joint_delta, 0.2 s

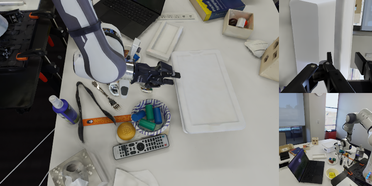R joints -17 55 -7 -107 154 125 -77, 685 -218 128, 94 2 -34, 34 0 94, 44. Camera 537 -553 689, 3 45 -89, 100 -6 0

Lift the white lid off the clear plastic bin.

R497522506532493511503501
